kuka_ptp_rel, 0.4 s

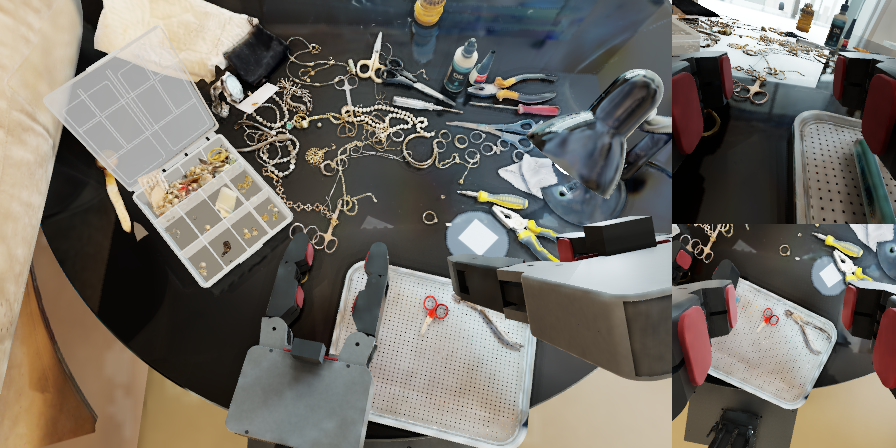R joints 58 90 -12 -96 -50 -74 -103, 364 -127 246, 30 6 -95, 17 -98 -1, 106. L joints -43 -99 142 -97 136 36 -116, 429 62 40, 95 -26 -19, -22 -96 18, 106. Camera 253 93 753, 30 -3 -95, -2 -100 3

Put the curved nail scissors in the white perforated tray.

L: PTP_REL {A1 -0.27, A2 3.09, A3 1.35, A4 -1.70, A5 -2.82, A6 1.55, A7 1.12}
L: GRIP(105.8)
